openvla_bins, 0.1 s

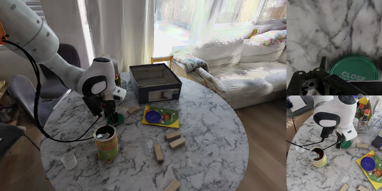R -172 140 826, -3 83 55, -57 -47 68, 90. Camera 592, 1 -82 -58

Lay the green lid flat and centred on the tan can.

130 127 128 128 128 128 255
